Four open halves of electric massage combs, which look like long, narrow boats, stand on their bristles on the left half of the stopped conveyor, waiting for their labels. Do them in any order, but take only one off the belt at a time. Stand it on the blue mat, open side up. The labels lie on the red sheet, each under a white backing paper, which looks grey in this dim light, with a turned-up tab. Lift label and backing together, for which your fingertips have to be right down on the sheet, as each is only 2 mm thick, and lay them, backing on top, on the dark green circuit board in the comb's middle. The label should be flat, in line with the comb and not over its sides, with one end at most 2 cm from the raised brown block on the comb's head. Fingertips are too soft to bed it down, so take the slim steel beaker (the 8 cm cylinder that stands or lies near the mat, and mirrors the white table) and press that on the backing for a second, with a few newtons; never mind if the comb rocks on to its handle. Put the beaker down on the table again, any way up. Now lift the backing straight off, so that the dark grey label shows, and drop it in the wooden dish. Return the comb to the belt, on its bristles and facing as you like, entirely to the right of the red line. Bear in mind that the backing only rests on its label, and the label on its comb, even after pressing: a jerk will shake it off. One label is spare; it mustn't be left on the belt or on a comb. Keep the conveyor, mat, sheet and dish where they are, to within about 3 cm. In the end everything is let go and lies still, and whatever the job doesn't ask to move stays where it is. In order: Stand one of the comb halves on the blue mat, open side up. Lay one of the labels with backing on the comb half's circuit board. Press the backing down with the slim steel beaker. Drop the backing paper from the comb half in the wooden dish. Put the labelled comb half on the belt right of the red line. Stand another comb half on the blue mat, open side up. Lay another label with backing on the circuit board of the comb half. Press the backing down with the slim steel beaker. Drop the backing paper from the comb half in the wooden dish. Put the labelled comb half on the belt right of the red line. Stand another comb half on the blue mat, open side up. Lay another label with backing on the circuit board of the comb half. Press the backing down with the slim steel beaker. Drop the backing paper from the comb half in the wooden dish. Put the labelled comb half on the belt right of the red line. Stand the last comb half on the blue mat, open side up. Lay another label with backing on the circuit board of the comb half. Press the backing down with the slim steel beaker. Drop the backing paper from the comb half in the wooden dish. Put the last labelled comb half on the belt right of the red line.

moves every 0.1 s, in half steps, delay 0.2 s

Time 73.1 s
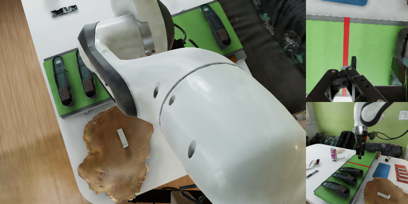C576 R485675327498600496410496458061e527557229

R431544468508502496500
R466558488508502496500
R493552505507502498500
R506540515505504497500
R506526518505504497500
